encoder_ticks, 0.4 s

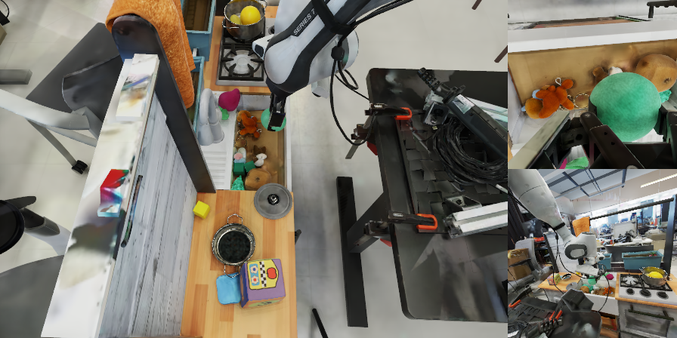R joints -8 49 -5 -109 43 159 -50, 589 -135 71, 12 16 -98, 1 99 16, 55. Camera 600 366 775, 4 -45 -89, -100 -7 0
1960,2606,1988,807,2534,3856,1479,55

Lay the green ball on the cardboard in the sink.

1900,2677,1988,886,2516,3837,1422,15
